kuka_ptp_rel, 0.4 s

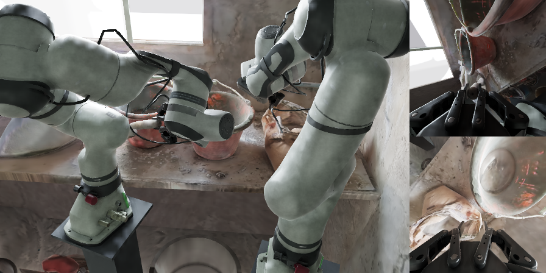R joints 64 -9 -41 -143 -34 158 -106, 511 -80 236, 43 8 -90, 33 91 24, 54. L joints -7 -41 -69 -162 16 101 -29, 217 219 241, 38 83 -40, -32 -29 -90, 29. Camera -624 -311 849, 76 32 -56, 39 -92 0

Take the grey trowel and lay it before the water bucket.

R: GRIP(54.4)
L: PTP_REL {A1 13.82, A2 8.82, A3 -15.85, A4 0.67, A5 1.58, A6 5.99, A7 -10.50}
L: GRIP(0.5)
